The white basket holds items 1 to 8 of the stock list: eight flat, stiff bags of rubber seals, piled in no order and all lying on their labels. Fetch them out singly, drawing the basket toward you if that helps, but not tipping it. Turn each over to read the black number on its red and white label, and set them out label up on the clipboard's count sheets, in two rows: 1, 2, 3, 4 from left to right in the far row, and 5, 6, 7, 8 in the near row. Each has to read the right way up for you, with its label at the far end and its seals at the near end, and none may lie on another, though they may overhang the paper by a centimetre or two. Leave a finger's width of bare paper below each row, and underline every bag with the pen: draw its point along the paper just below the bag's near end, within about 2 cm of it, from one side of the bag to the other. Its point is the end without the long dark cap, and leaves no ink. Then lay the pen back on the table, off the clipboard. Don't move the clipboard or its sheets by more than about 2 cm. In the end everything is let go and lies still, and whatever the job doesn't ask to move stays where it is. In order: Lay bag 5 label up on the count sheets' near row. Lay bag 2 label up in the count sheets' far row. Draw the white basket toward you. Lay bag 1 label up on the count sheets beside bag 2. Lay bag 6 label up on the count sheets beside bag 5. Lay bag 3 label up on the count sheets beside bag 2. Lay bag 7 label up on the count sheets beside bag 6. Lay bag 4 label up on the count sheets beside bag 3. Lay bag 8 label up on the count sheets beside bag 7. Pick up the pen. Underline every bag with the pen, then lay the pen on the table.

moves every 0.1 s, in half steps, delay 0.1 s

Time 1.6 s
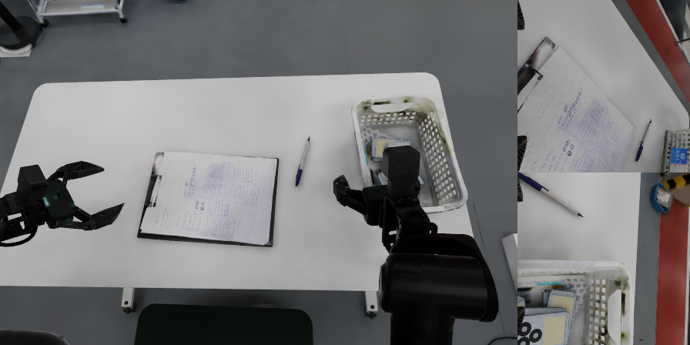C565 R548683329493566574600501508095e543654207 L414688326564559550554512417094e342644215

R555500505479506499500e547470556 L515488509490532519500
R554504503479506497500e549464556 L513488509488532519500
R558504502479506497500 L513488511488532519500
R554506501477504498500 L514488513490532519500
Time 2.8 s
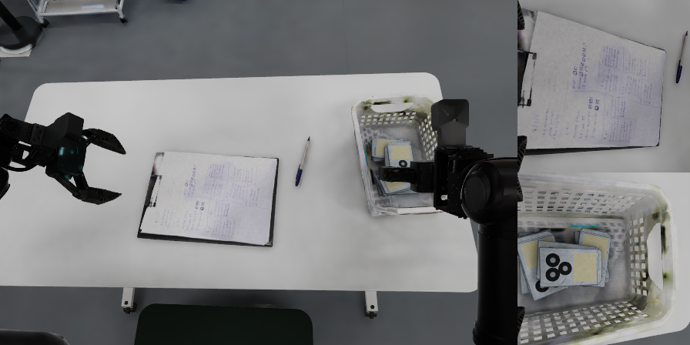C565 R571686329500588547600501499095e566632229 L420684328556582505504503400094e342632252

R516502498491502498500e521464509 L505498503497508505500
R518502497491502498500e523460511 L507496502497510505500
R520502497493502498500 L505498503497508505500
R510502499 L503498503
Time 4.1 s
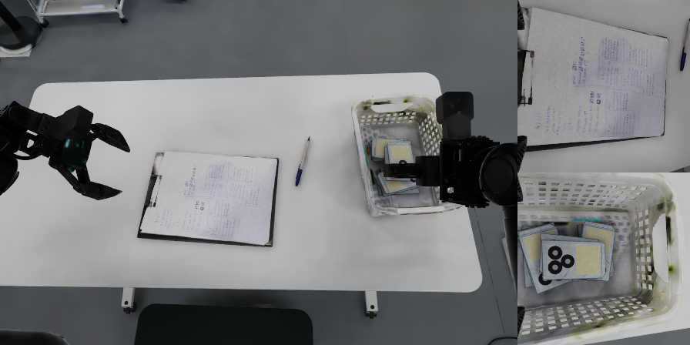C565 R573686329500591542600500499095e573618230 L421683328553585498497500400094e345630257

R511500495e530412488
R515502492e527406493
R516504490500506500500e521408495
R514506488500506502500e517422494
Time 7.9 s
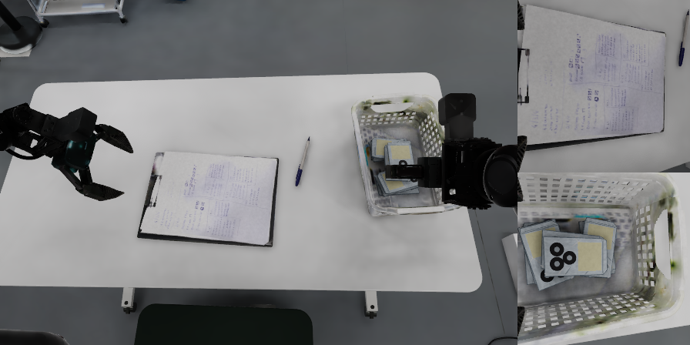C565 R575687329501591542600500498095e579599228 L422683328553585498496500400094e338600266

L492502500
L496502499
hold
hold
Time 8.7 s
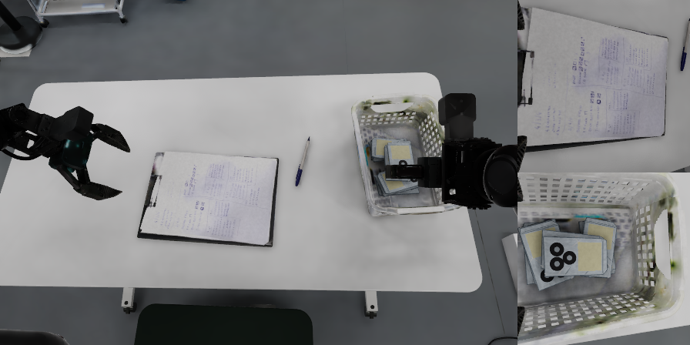C565 R576687330502591542600499497094e578600229 L421683328553585499497500400094e337599266

R495512528500500502487
R493514522500500502485
R499520521500500500491
R493524522500500500494
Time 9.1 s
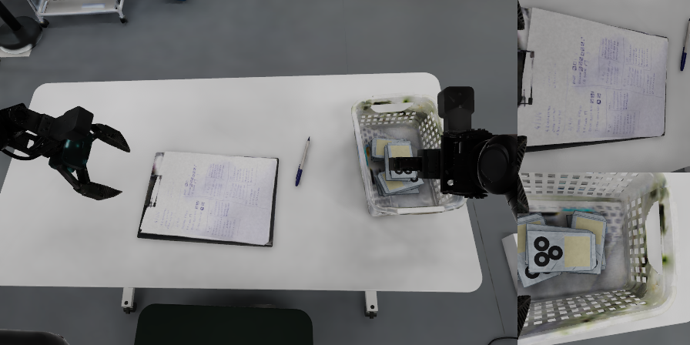C565 R576689334502590543600500497077e577603233 L421683328553585499497500400094e337599266

R494520516
R495516514
R497514511
R494514510
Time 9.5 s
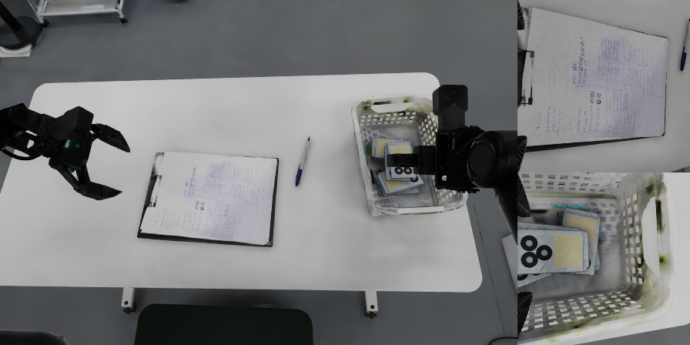C565 R576693338502590543600500497073e575607237 L421683328553585499497500400094e337599266

R494514510
R494514510
R496510507
R495506503
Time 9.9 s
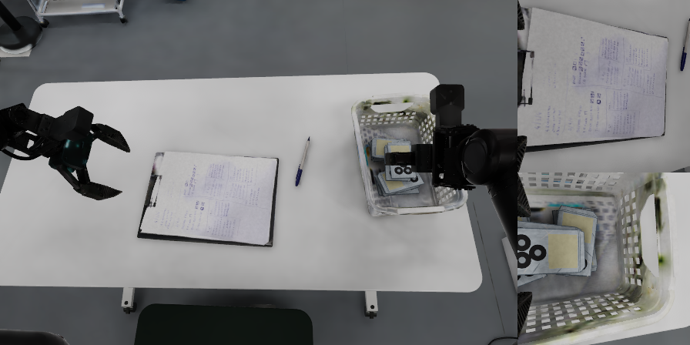C565 R576695340502590543600500497073e574608239 L421683328553585499497500400094e337599266

R496502501
R496502499
R496502499
R496502499
R496502499
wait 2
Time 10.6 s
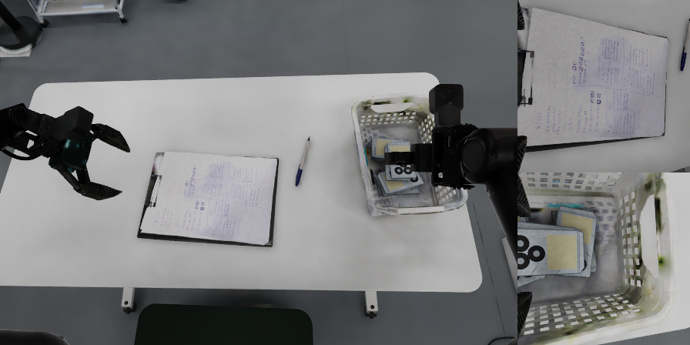C565 R576695340502590543600500497073e573609240 L421683328553585499497500400094e337599266

hold
R497518513
R498534525
R496544532
R499542535
R499532527
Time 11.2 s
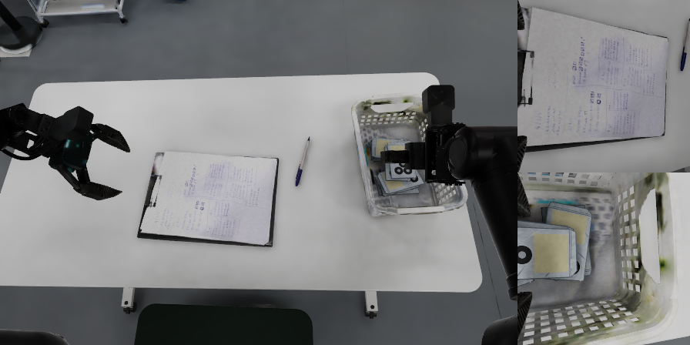C565 R576703345501591542600500497073e570613245 L421683328553585499497500400094e337599266

R499522519
R502510510
R501506506
R503502503500500500469
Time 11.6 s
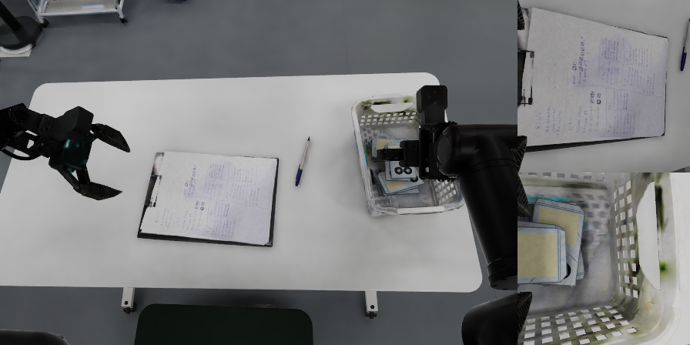C565 R575706347501591542600500497073e568615248 L421683328553585499497500400094e337599266

R501500504500500500469
R501498504500500500475
R502500500500500500486
R502500500500500500486
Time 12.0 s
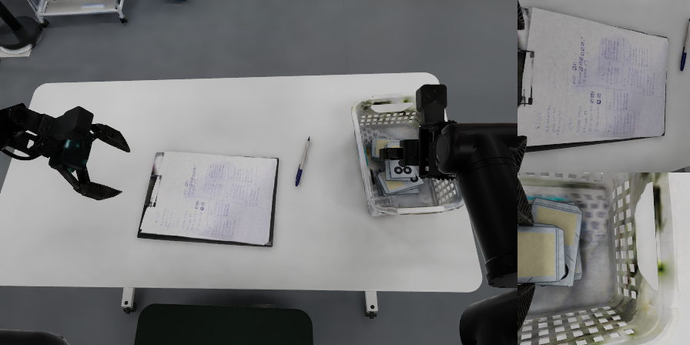C565 R575706348501591542600500498057e568614248 L421683328553585499497500400094e337599266

R504500499500502500486
R495474497501500506490 L512498497495498495500
R488450495505500511490 L525498494489494490500
R479436491510500522490 L543496491481492484500
R467438486512500530490 L557494488476490479500
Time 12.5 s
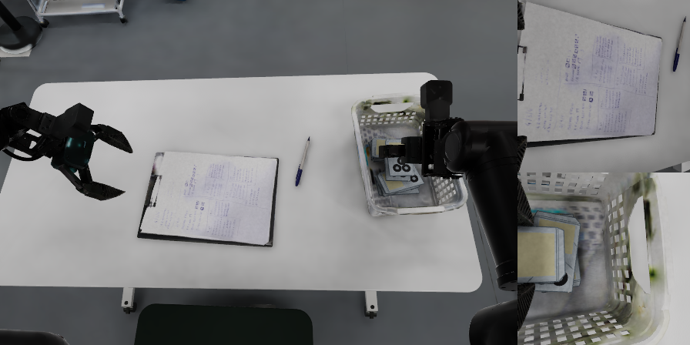C565 R572700347494589544600507498057e570613246 L424683327557582496500495400094e338600267

R482462488507500519490 L537496493484494486500
R482464488509500518490 L537498491482492486500
R463456485511498528490 L551494489477488481500
R465448478512498532490 L562494486474488478500
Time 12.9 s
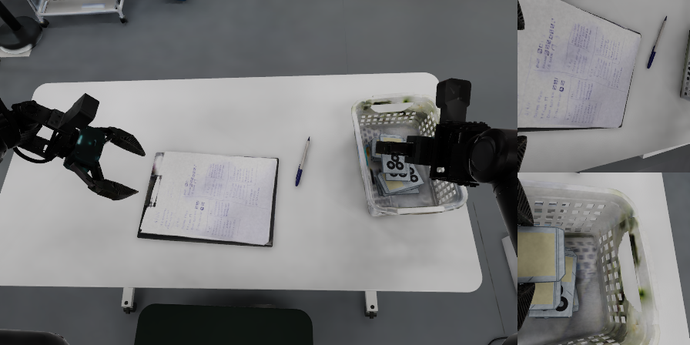C565 R565691345478584550597526500057e574609239 L433681325567573489505480402094e341603270

R464448480513500534490 L561496487474488478500
R459456477513500534490 L559496487474488478500
R456462474512500532490 L561494487474488478500
R447476470512498530490 L559494487474488478500
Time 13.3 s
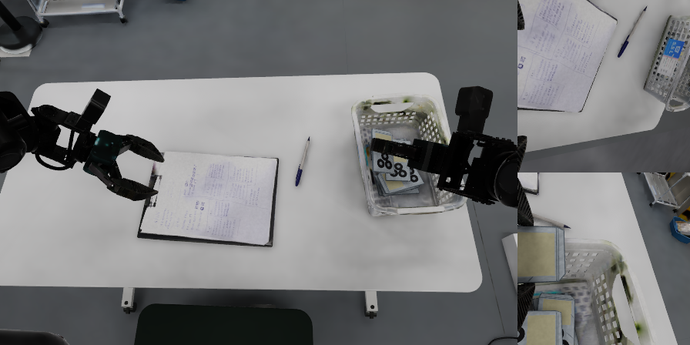C565 R555680341456568559585552505057e578603229 L447679322581556482509458410094e346609272

R442484467512498530490 L558494485474490478500
R460498473505498519490 L537498491484494487500
R460502471503498518490 L537498491484494487500
R442490476509500527490 L547492492479490483500
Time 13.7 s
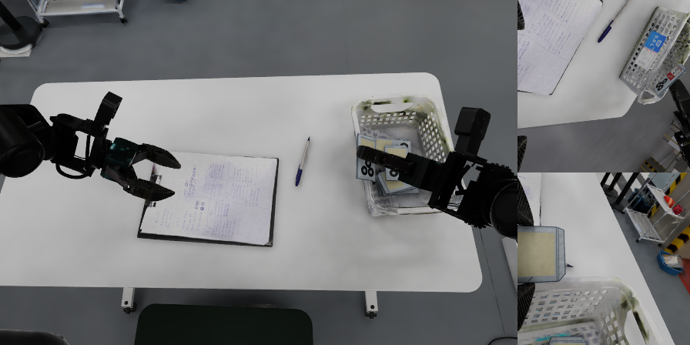C565 R546677337446556562576564509057e580599224 L455678320587545480509446416094e350614273

R454500473505498521490 L541498490482492486500
R453504469505498519490 L539498490482492486482
R444490475511500526490 L547494490479490483482
R452500473505498521490 L540498488484494486484
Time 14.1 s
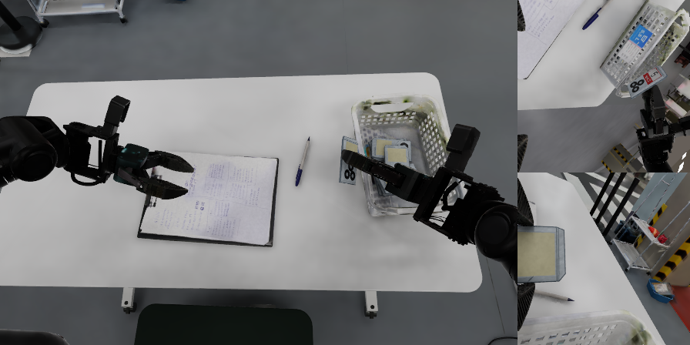C565 R534674333436539566562577516057e580598222 L464676318593530481507432427085e354619273

R453502471505498521490 L538498488484492486492
R442490476511500526490 L547492490479490481500
R449502472505498521490 L540498488482494486500
R448500474505498521490 L538498488482494486500
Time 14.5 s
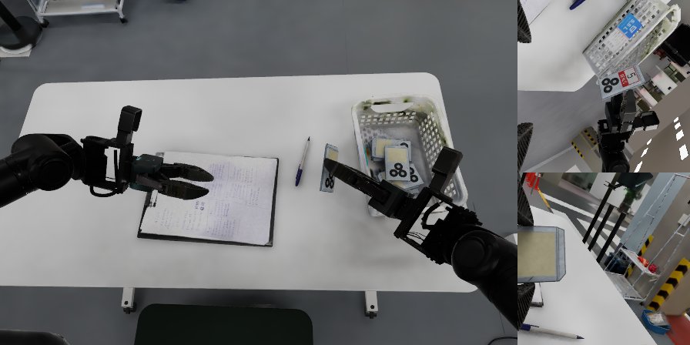C565 R526673328431527567551584520057e580600221 L471676317597519483504424435076e357624273

R440490476509498529490 L546492492479490483500
R446496475506498523490 L540498488484492486500
R448498476505500521490 L540498488484492486500
R443490478509500527490 L545494491479490483500
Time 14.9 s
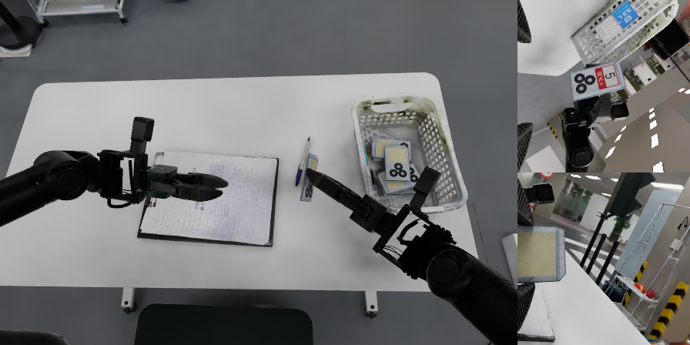C565 R515671324427509568536589526057e579605220 L479674315599506489499416445076e361630271

R448498476506498523490 L540498486482494486500
R458498480505498519490 L532500490485494489500
R463492485506500517490 L530494496487494489500
R461496483504500517490 L531496490489496488500
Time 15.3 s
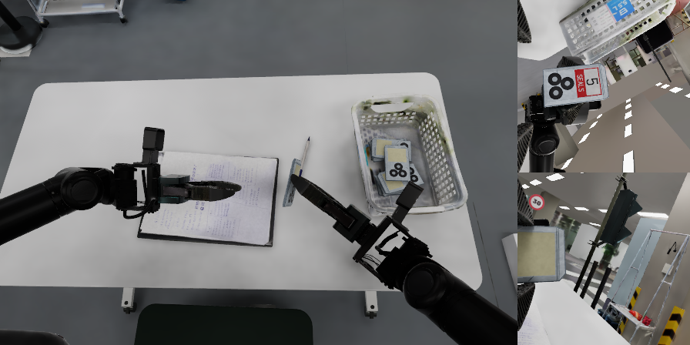C565 R506670320426495567522592531057e577612220 L486674313600496493493411456076e365635270

R467498484504498515490 L525496494489496490500
R475498490505498511490 L519498495492496492500
R489500497 L517496496492496494500
L517498496492496494500
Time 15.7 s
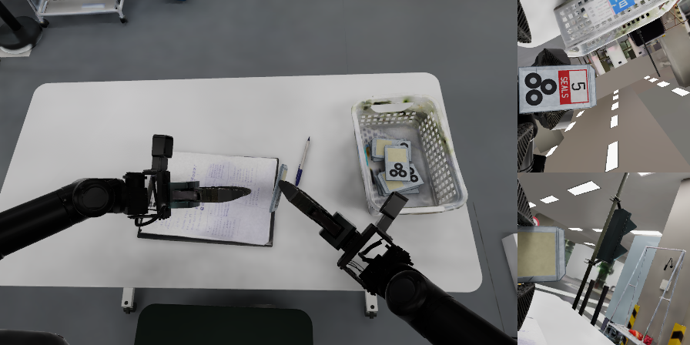C565 R501669318426487566514593534057e576616220 L490673313599490497490409461076e368638268

L519496493492498494500
L519496493492498494500
L515496496494496493500
L514498497494498493500
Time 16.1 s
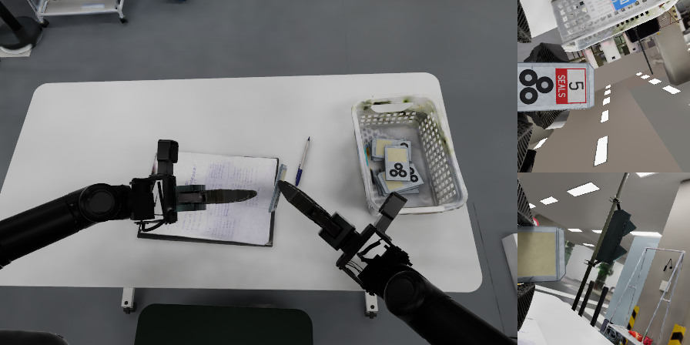C565 R501669318426487566514593534057e575616220 L493672312599486500487407465076e370640267

L509500496
L506498499
hold
L503498497
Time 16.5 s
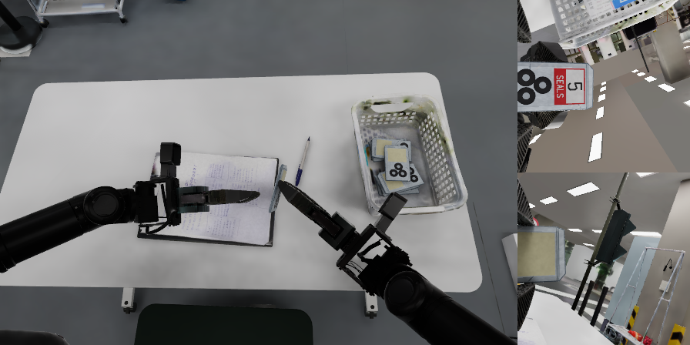C565 R501669318426487566514593534057e575616220 L494673312599485500485407466076e371641267

L503498497
L503498497
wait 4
L515496500
L532492502502498501500
L538488503
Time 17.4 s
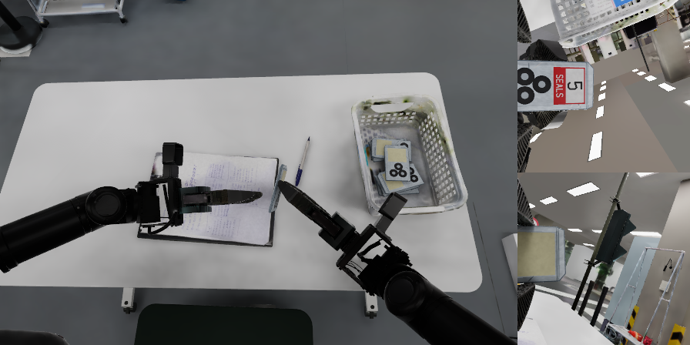C565 R501669318426487566514593534057e575616220 L496672312599485500486407466076e372641267

L533486502
L521490503
L512496505
L503500505502500501466
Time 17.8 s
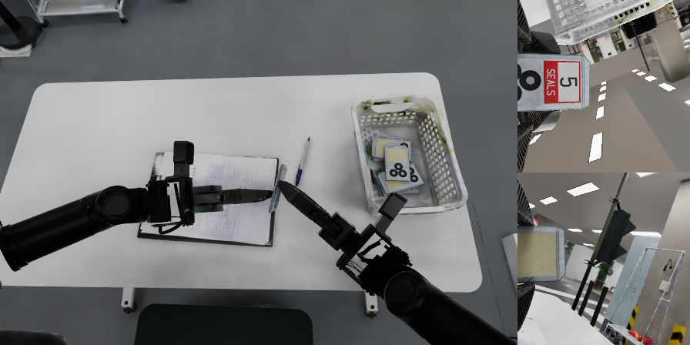C565 R501669318426487566514593534057e575616220 L502671312599485500486407466076e376642268

L501498504502500501466
L500500502502500500471
L500500500500500500486
L500500500500500500486
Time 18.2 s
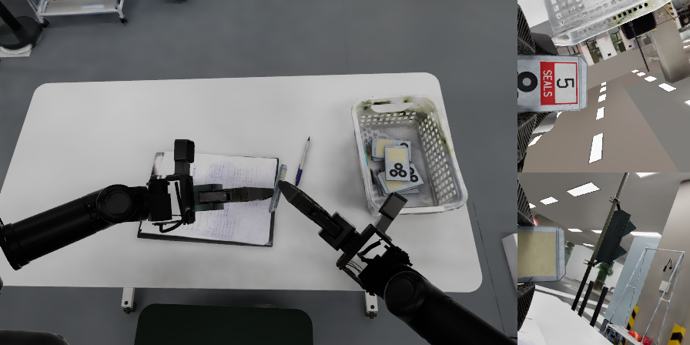C565 R501669318426487566514593534057e575616220 L502670312599485500486407465057e376642268

L500500500500500500486
R500500498498500500516
R500500498498500500516
R500500500500500500513
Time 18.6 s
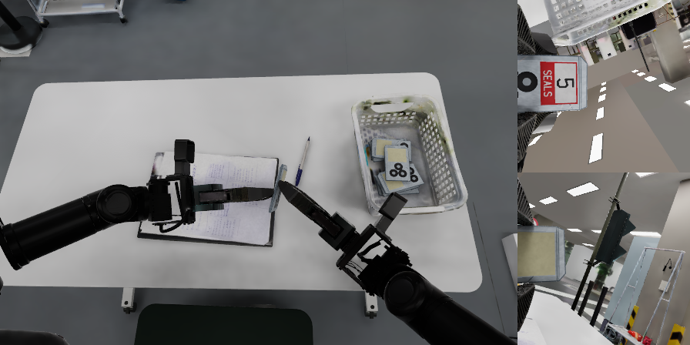C565 R501669318426487566514593534066e576616220 L502670312599485500486407465057e376642268

R502500500500500498506
hold
hold
hold
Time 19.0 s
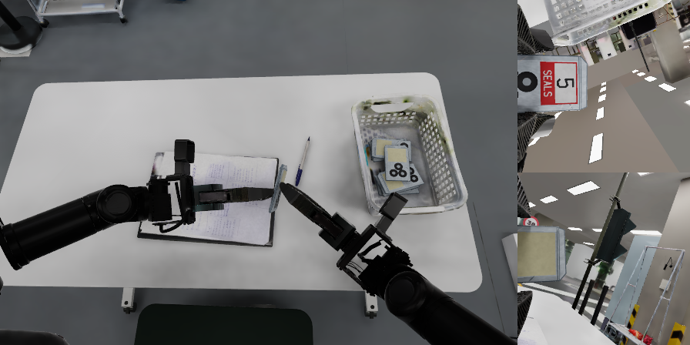C565 R501669318426488566515593533071e576616220 L502670312599485500486407465057e376642268

hold
R520502497499500494500 L480506501501498506490
R539506492495502487500 L459512502501496512490
R558510500490502476500 L444522506500492525490
R565508510488502468500 L441524505500490533490
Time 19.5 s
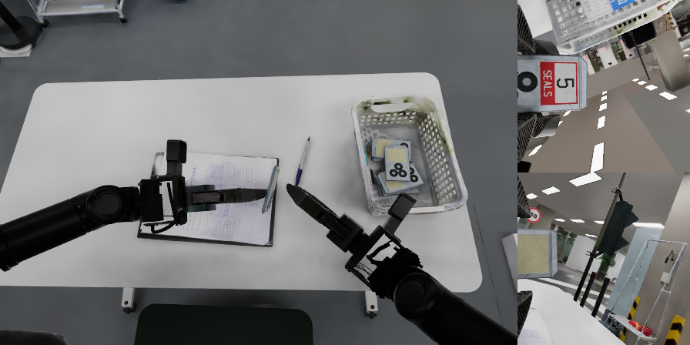C565 R507671317426497567523593529071e578609219 L496674313600495504497406465057e368640267

R567504520487502464500 L445520502502492532490
R563500521487502464500 L449518501502492532490
R561500521489502464500 L451518502500490533490
R562500523489502464500 L449518503501490535490
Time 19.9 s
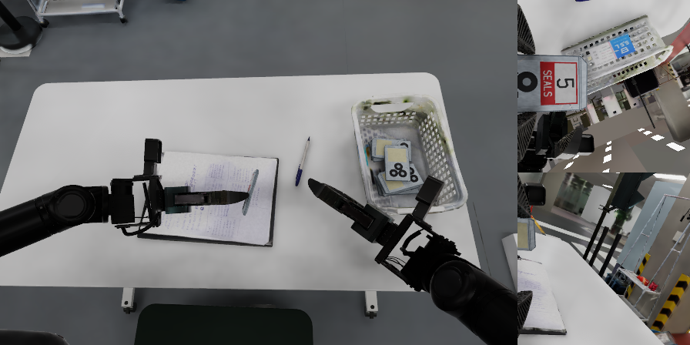C565 R520673320430523567547586519071e580596219 L485680314597521511523409465057e356634264

R562500523487502466500 L449520503501490535490
R562500523487502466500 L451518502502492532490
R564502525489502464500 L451520502502492532490
R564502525489502464500 L449520503501490535490
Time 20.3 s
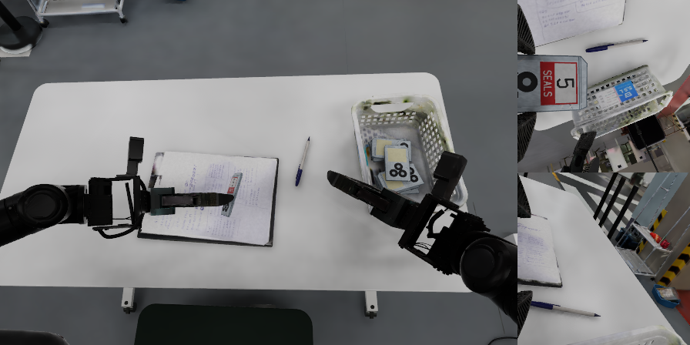C565 R531675323438544565565576510071e581589219 L475685315589542517545417467057e349629262

R565506527489502466500 L449520501501490535490
R565512527489502466500 L451520500503492534490
R563518527489502466500 L451524500501492535490
R559522528489502466500 L451524500501490535490
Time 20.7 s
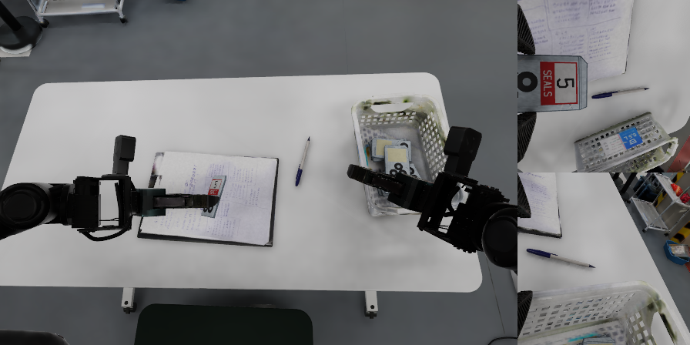C565 R544679327453565560582557503071e581588220 L465690316574563524567432471057e345625262

R559522530489504466500 L451524502501490535490
R557520531490504468500 L451522502500490533490
R555520529490502469500 L452522504500492533490
R555522531490502468500 L453522502501492535490
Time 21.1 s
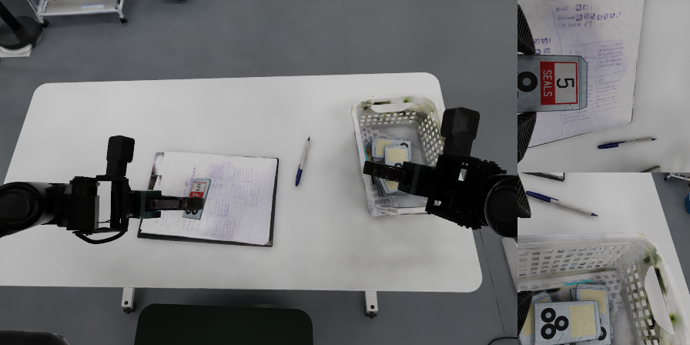C565 R557685331473581553594533497071e580596223 L453696317553580529585452477057e344623263

R555524531488504468500 L455522501503492534490
R552522532488504470500 L456522499502492532490
R539530533492502475500 L461520500501492529490
R524536531496500485500 L473514501499494521490
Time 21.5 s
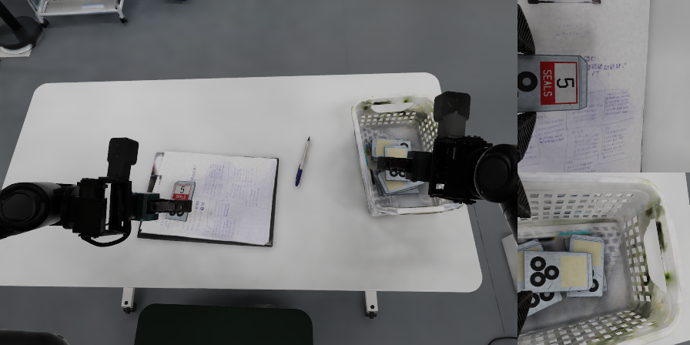C565 R571692336497589545599507493071e576608233 L442701317527590533596477483057e347623266

R516538523495500489500 L480512501500496516490
R515530517496502491500 L480510503500496515490
R505518513 L488508501501498510490
R501508506 L488508503501496510490
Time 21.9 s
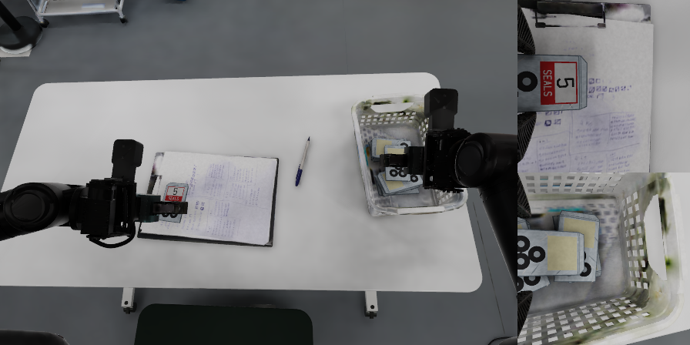C565 R574698339503591542600500492071e573612238 L438703317517593534598487486057e349623267

L484510502501496512490
L486508502501498510490
L486508502500498508490
L486506503501496510490
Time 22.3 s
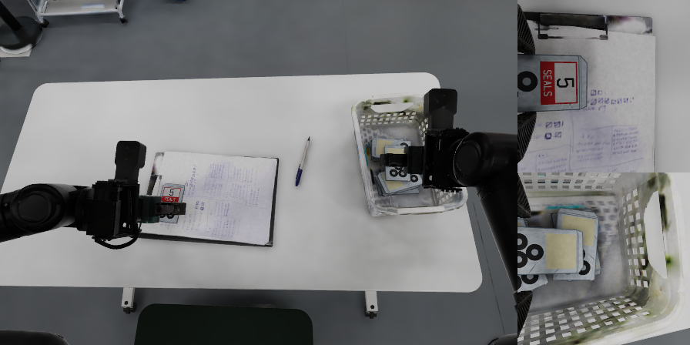C565 R574698340503591542600500492071e573613239 L436704317511593534599493488057e351624268

L486508502501496510490
L488506501500498508490
L492506502
L499502502
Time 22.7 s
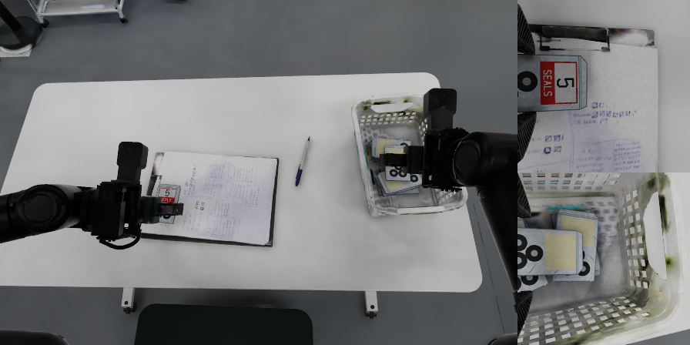C565 R574698340503591542600500492071e572613239 L433706318504594534599499490057e352624269

hold
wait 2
R499518513
R500534525
R495542528 L500514500
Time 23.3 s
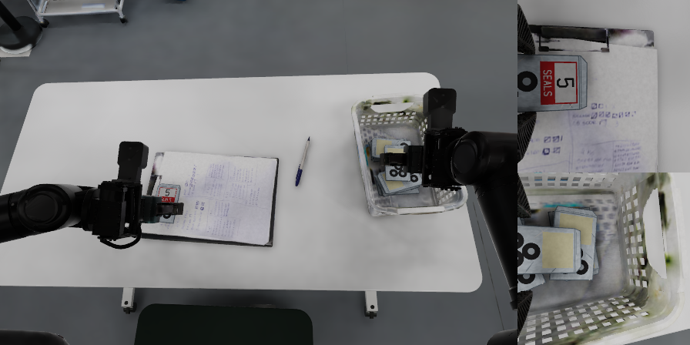C565 R575702342503591542600500492071e571615241 L433706318504594534599500490057e352625269

R495540530500502500500 L500530498
R498530523 L499538496
R496520517 L499536496498500499490
R501508512 L501522498
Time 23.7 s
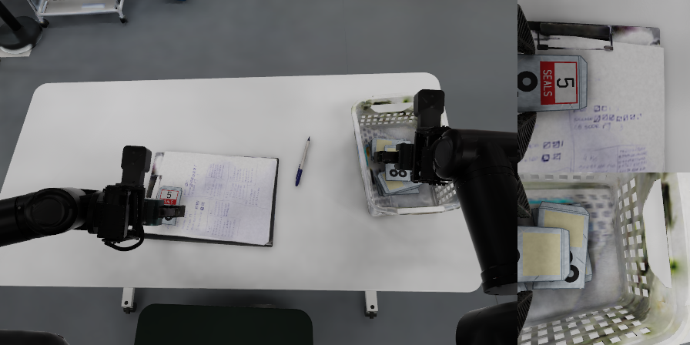C565 R574708346504591542600500491071e567618246 L433711318504594534599500490057e353626269

R500504508 L500514498
R499502504500502500471 L501506498500500500514e501494506
R500500502500502500471 L500504498500500500507e500492506
R499500502500500500476 L502500500500500500505
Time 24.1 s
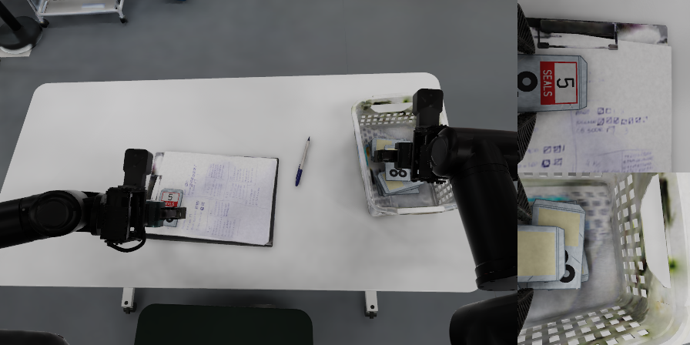C565 R574709347504591542600500491057e566619248 L432713318504594534599500490064e353626269

R500500502500500500486
R500498500500500500486
R500500500500500500486
R498474499501500504490 L502480500
R493450498502500510490 L502462500
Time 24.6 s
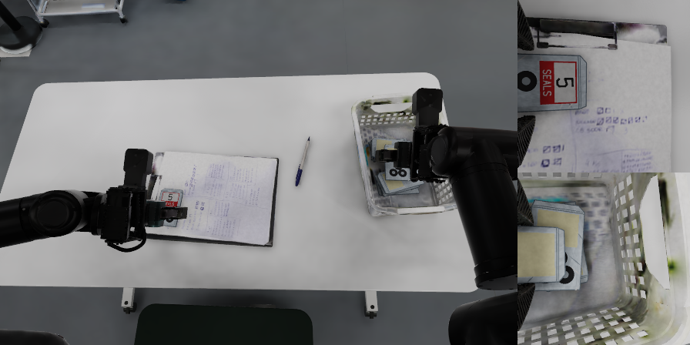C565 R573708347503591541600501491057e566618248 L433713318504594534599500490064e353625269

R491428498506500515490 L515462502500502485500
R485424498507500521490 L528472503500502475500
R484434496507500521490 L525482500498502478500
R483438492506500523490 L532482498497504474500
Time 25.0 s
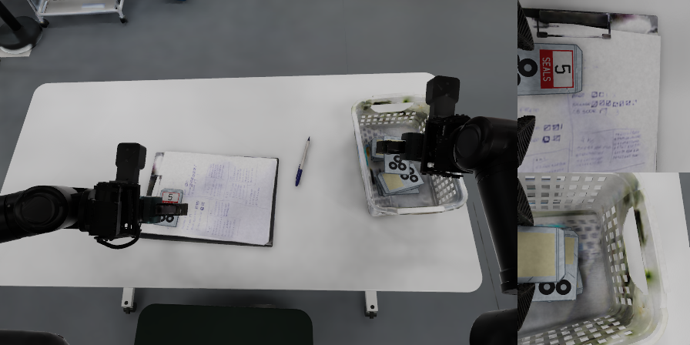C565 R570696347492589545599514491057e570614244 L437707318515593533599489489064e350623268

R479434489507498527490 L537478499498504469500
R486446495505498521490 L523484500498502478500
R477456489506500523490 L529482499499502473500
R457454484508500531490 L541476498499502465500
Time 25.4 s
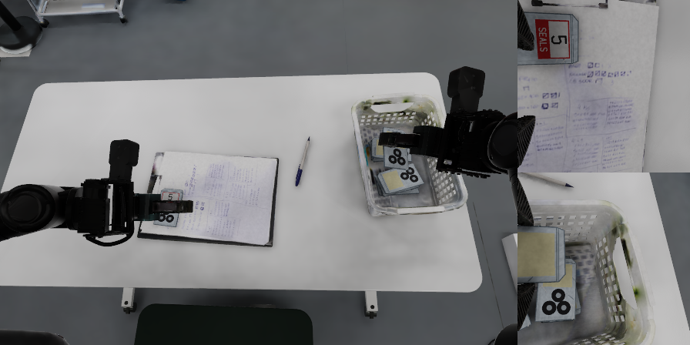C565 R563683345473583548594534494057e574609239 L445702317536588531593467486064e346623265

R449466478508500531490 L539474500497502466500
R440482476508498531490 L541474500497504466500
R458498480503498520490 L523486502498502478500
R462500479503498520490 L519490501499502480500
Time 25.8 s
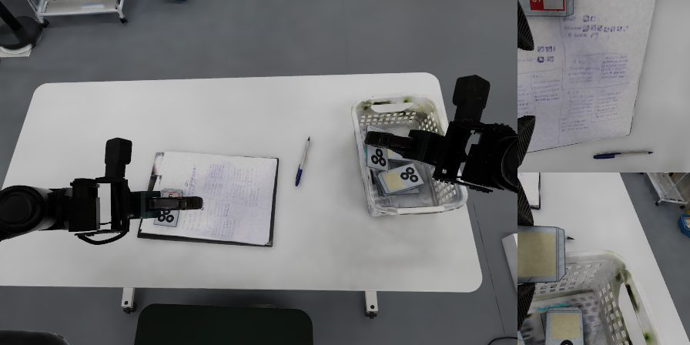C565 R553678341457574552585552496057e576608233 L453697317555578529584447484064e344623262

R444492481507500527490 L533480500499502471500
R458502480503500520490 L519486503499500480500
R455502476503498520490 L521488503498502478500
R441492480507498527490 L532480504498504469500
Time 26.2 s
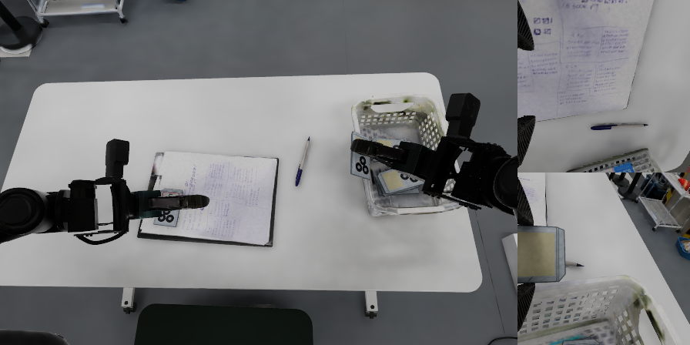C565 R543677338446564554576565499057e577607229 L460693316568568527573434483064e343624261

R455500478503498520490 L521490501499502480500
R455502478503498520490 L525488500499502480512
R441494480507498527490 L537478501498502469512
R451502477504498522490 L526488504498500478510
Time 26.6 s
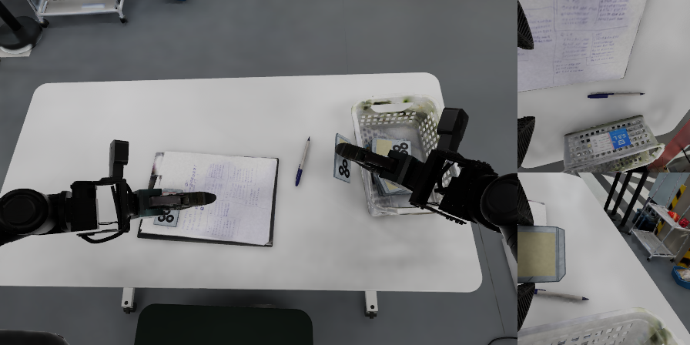C565 R533675335435551557563577503058e578607226 L466689316581554524558421482069e344626260

R451502477504498522490 L525490502498502478505
R441494478507498527490 L535478501500504469500
R451500479503498520490 L525488500499502480500
R449504478504498522490 L527490499497502480500
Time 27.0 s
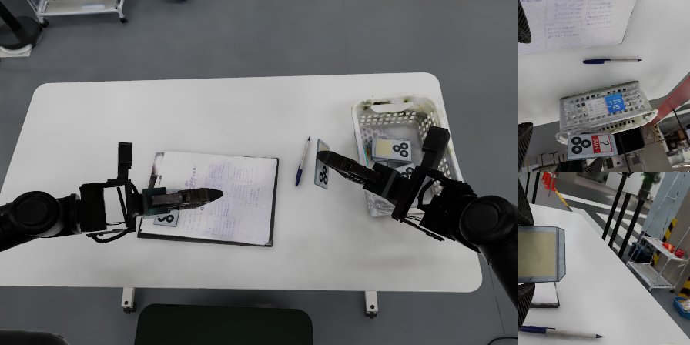C565 R522675331427537557549587507058e578609223 L473685316590538522542411481076e346630260

R439494480507500529490 L537478501498502469500
R447500478504498522490 L527488501498502478500
R447500477504498522490 L525492500498502478500
R442492482507498527490 L532482502499502471500
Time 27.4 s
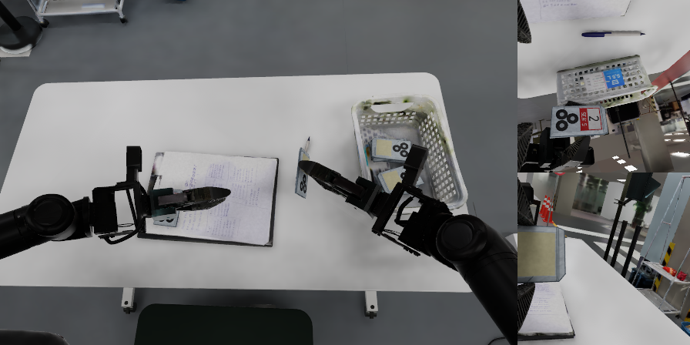C565 R512674328422522558535593511058e576613222 L479681316596521520525405482076e351633260

R447500478502498524490 L529490499498502478500
R457500484503500520490 L521492501497502482500
R462496489504500517490 L519490501499502482500
R459498486504498517490 L521492501498502484500
